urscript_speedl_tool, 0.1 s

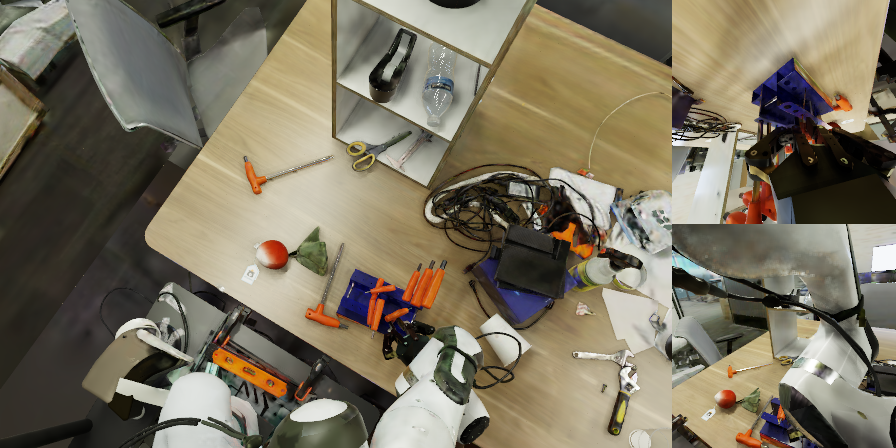R 148 1243 82, -31 74 60, -91 -7 -40, 13. Camera 1345, 1 97 26, 100 -1 0

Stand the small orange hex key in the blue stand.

speedl(in_tool([0.008, 0.003, -0.007, 0.00, -0.36, -0.11]), a=5)
rq_move(254)
